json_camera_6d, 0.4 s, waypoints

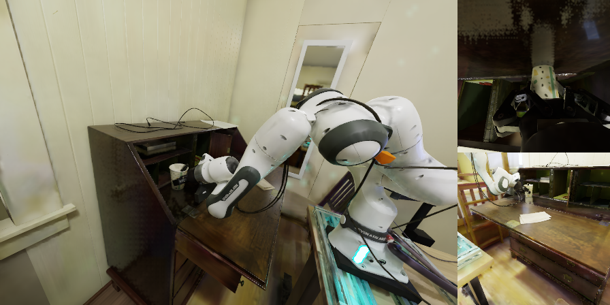R -241 135 707, -75 26 60, -57 18 -80, 68. Camera 435, 17 -93 -32
{"arm": {"position": [-0.241, 0.135, 0.707], "rotation": [0.320, 0.947, -0.011, -0.572, 0.184, -0.799], "gripper": 0.068}}

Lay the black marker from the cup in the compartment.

{"arm": {"position": [-0.239, 0.134, 0.711], "rotation": [0.301, 0.954, -0.009, -0.580, 0.176, -0.795], "gripper": 0.088}}
